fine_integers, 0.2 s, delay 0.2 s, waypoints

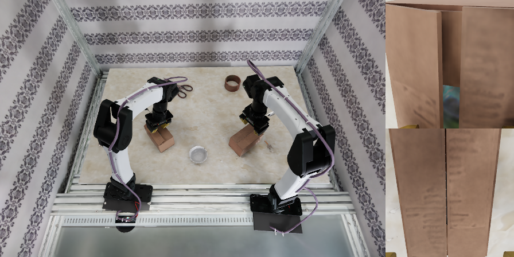R 275 -192 154, -2 -1 -100, -74 -67 2, 51. L 273 210 96, -15 19 -97, 66 -71 -24, 39. Camera -193 -7 925, 50 6 -87, 9 -100 -2
27475,-19154,15369,28598,-12685,-193,5119,27316,21002,9638,-27068,-10536,1015,3926

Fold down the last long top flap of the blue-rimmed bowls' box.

27541,-19145,15416,28626,-12767,-189,5244,28628,19518,8664,-29742,-11565,-483,3956
